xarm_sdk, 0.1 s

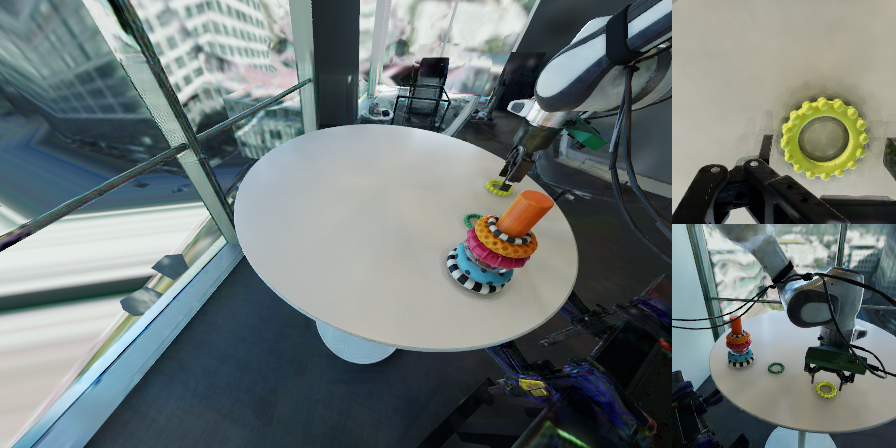R 559 -206 24, -1 1 -100, -53 85 1, 81. Camera 346 470 378, 60 -34 -72, -48 -88 1
arm.set_servo_cartesian([558.7, -205.8, 24.0, 179.2, -0.2, -148.0])
arm.set_gripper_position(783)

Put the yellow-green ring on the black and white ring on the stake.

arm.set_servo_cartesian([559.5, -206.3, 9.3, 179.5, -0.1, -148.0])
arm.set_gripper_position(790)
